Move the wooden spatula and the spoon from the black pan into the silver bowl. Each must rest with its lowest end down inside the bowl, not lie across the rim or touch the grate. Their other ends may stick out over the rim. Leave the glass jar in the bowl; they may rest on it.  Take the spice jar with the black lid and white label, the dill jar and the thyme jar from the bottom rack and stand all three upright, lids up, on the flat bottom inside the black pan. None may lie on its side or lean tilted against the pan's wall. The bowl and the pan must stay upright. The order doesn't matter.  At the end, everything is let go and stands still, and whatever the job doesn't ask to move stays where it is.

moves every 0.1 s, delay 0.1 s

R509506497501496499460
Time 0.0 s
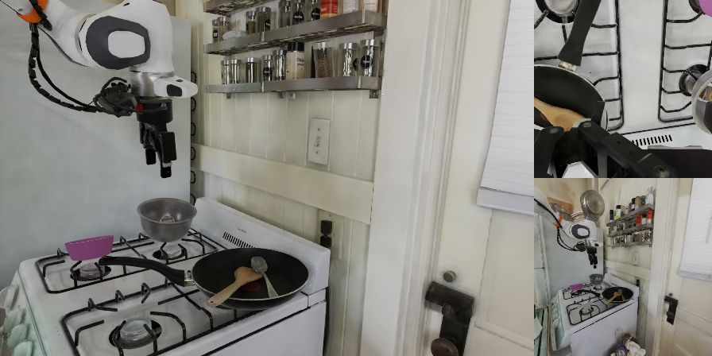C511 R441539449498598520441483579087e370446345

R519511494502491498460
R531518491504486496460
R539524488505482495460
R537523489504483495463
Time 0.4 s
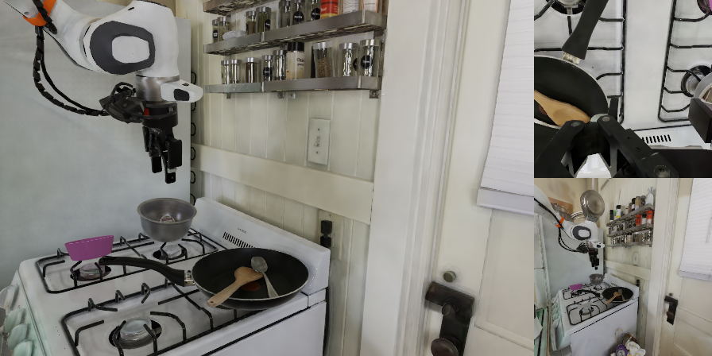C511 R445542448499598522434483573060e371446346

R537524490504482495472
R538523491505481495482
R534520493505482495491
R535522493505482495500
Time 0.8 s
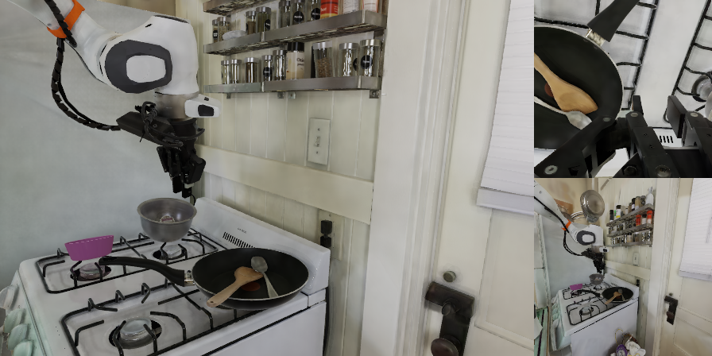C511 R457549443499597525422484560027e377445348

R536522494505481495500
R532520496505482496500
R535521495506482496500
R539521496506481495500
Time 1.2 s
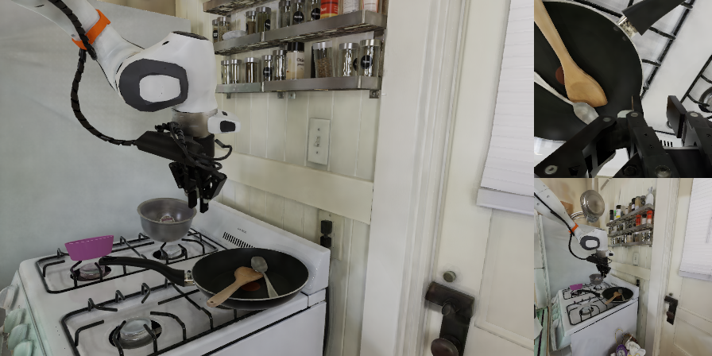C511 R466556439498596528412485545027e384444352

R538518497505483495500
R541519497505482495500
R543520497505481495500
R540518498505482495500
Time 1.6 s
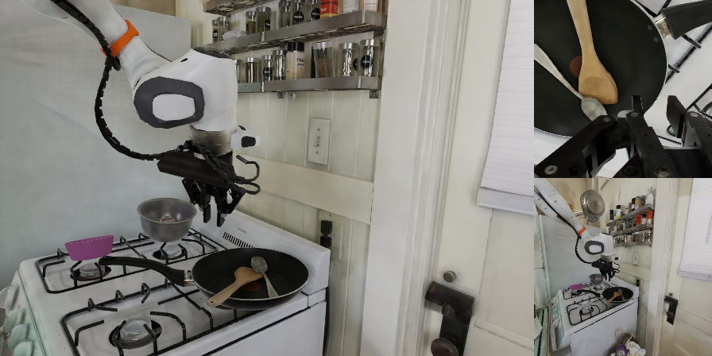C511 R475562436496595532405487529027e391444357

R543520497505482494500
R545521497505481494500
R541519498505483494500
R543520496504482494500
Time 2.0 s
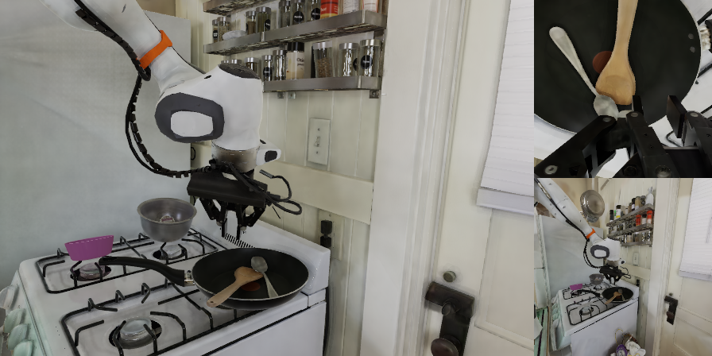C511 R485569433495593536401490511027e399446364

R542520495504482495500
R540518495504483496500
R531513497504487498500
R527510498504489498500
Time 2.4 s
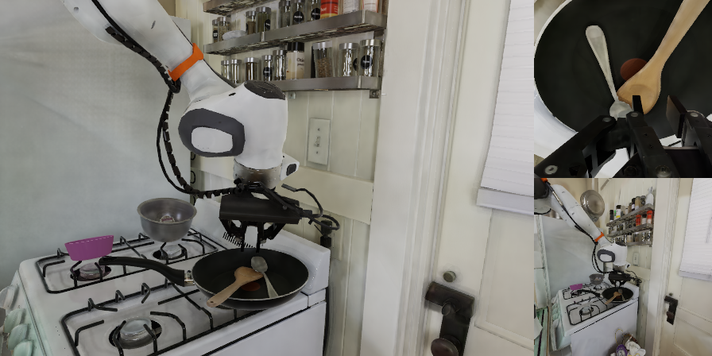C511 R495575430494592538400495495027e407448371

R524508500504490498500
R522506500504490498500
R520505500503491498500
R518504500503492499500
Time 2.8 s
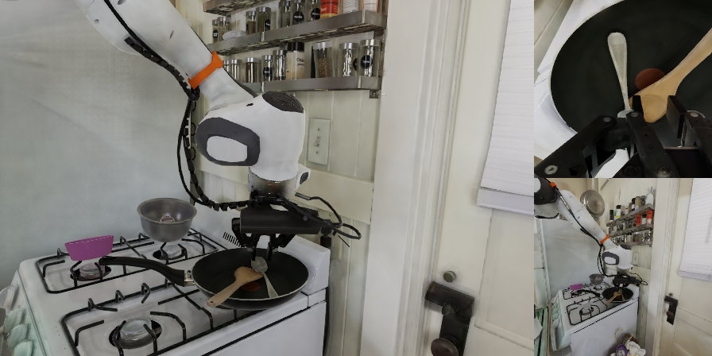C511 R501578429492592539401497486027e412451375

R516503501503493499500
R515502501503494499500
R515502501503494499500
R514502501503495499500
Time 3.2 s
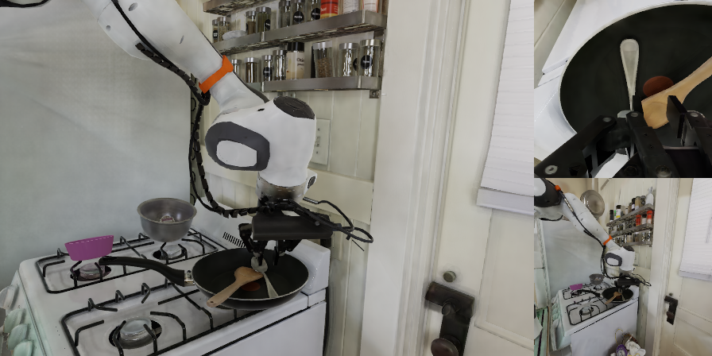C511 R504580428491592539402499481027e415453377

R512501502503496499500
R509499503503497500500
R507498504503497500500
R506497504503498500500
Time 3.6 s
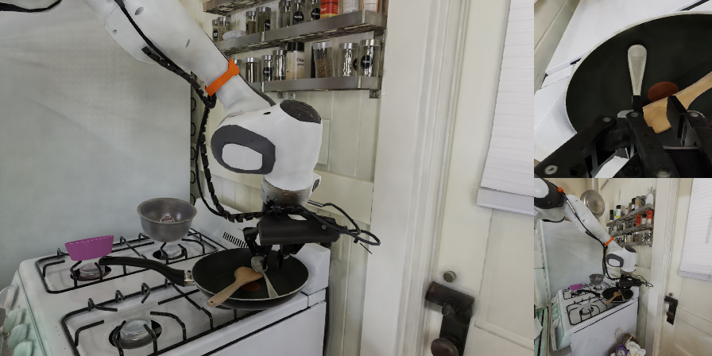C511 R506581427491592539402499478027e417454378

R506497504503498500500
R505496504503498500500
R504497503
R503498502
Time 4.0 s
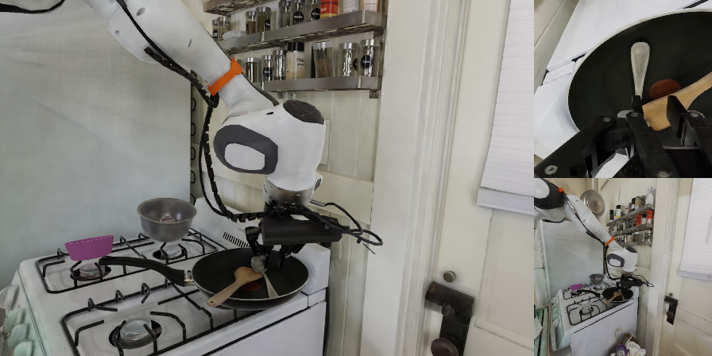C511 R507581428490591540403500477027e417454378

hold
hold
hold
hold
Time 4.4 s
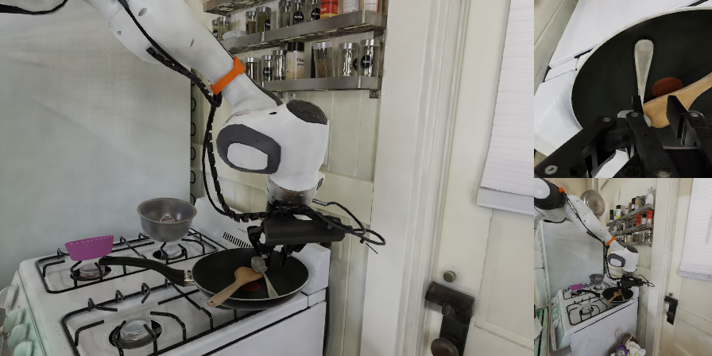C511 R507581428490591541403500476027e418454378

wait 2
R499508504
R499517509
R498529516500499500500
R499539520
R503532515
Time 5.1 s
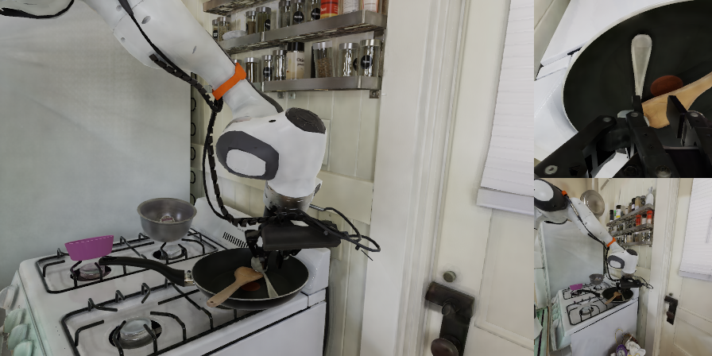C511 R505584432488590542403499476027e420456380

R504533513498499498500
R505532513498500497500
R505527511499500497500
R505523509
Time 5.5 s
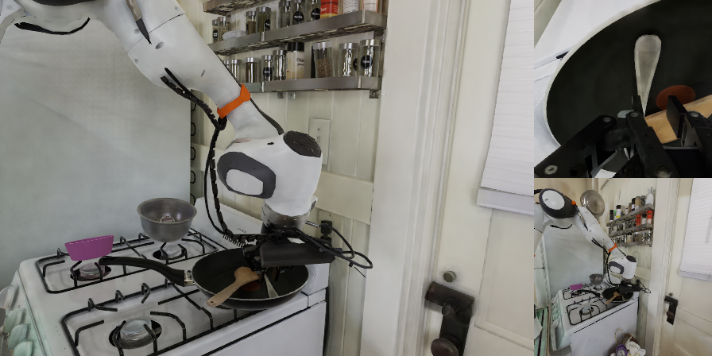C511 R504594437487590542403498474027e424460385

R506515504
R507507501
R507502499499501497500
R506500498499501497500
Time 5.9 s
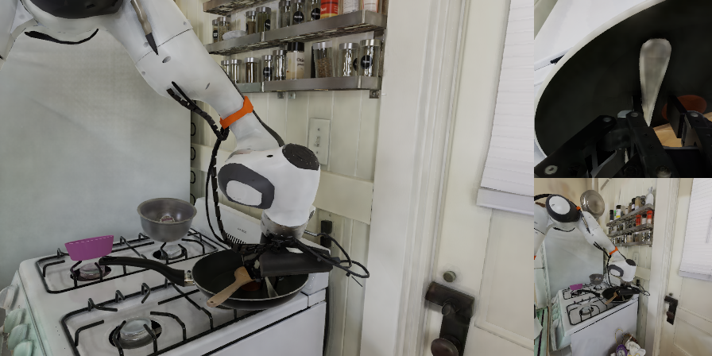C511 R504599439487590542404498474027e426463388

R505500498
R504500498
R502500499499501498472
R500501499499500499472
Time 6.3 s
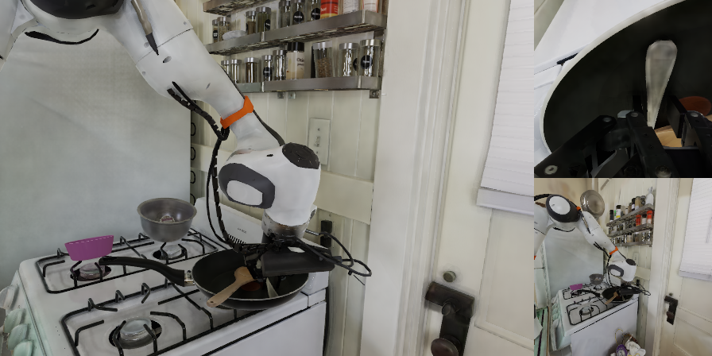C511 R506599438488590541403499474026e426463388

R499501499499500500475
R498501499500500500484
R498501498500500500487
R498501498500500500487
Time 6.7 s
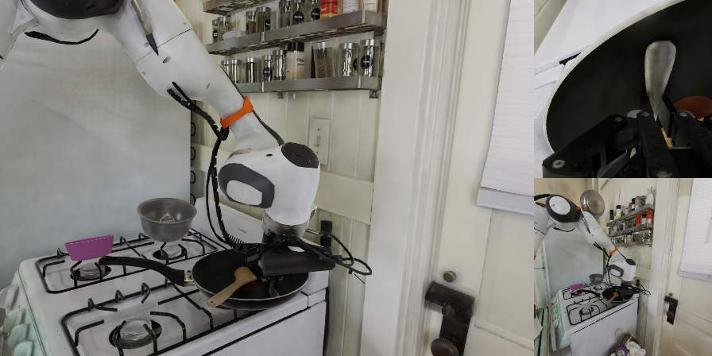C511 R506599439489591541403500475012e426463388

R498501498500500500487
R498501499
R498500499
R498500499
R498500499
R498489499
R498478499
R498459499
R499442499
R497448498
R494461498
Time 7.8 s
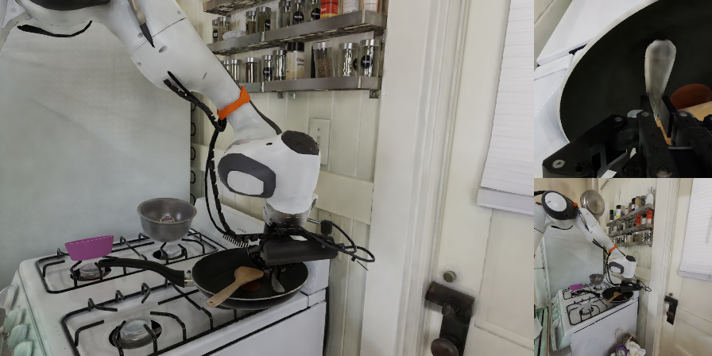C511 R508592439491591541404502474012e424460385

R491478497499501503490
R491490497498501504490
R492495498498501504490
R495494500498501503490
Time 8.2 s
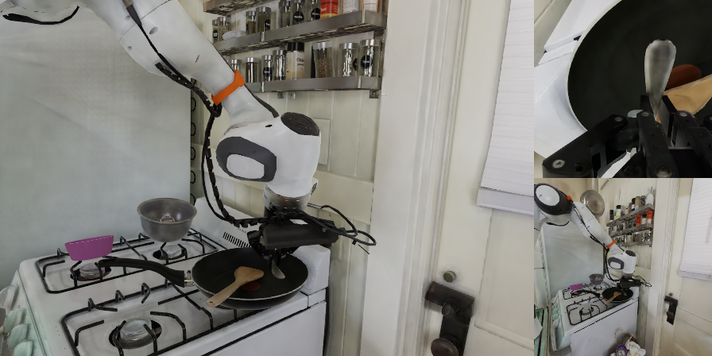C511 R507585438490590542404502474012e420457382

R498494501
R500494501
R501496501
R502498500
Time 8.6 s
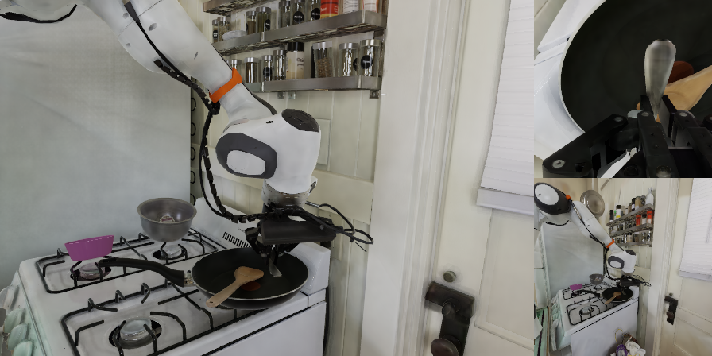C511 R505584438489591540403500475012e420456382

hold
hold
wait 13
R490495507497500499490
R479488513494500498490
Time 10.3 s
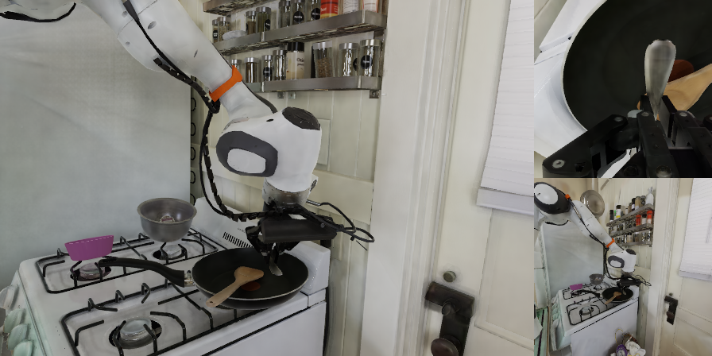C511 R505584438489591540403500474012e419456382

R468480520492500498490
R462473523492501496490
R458470520492502495490
R465475512494502496490
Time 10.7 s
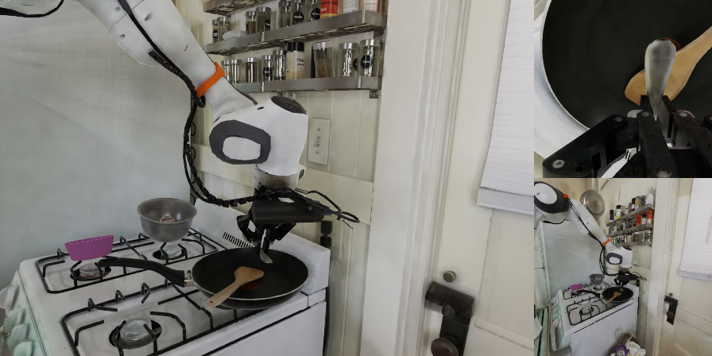C511 R499580445489594532404498473012e415454382

R464476509494502496490
R464477509494502496490
R460476512493502496490
R465480511495502496490
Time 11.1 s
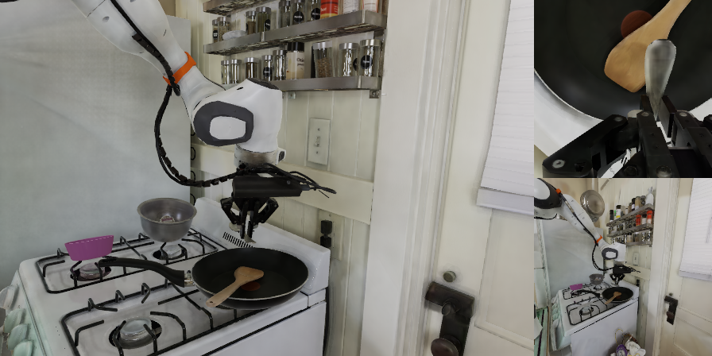C511 R490573450491597523404498473012e408451379

R462480512495502496490
R460480512494502497490
R457479514492501497490
R462482511494501498490
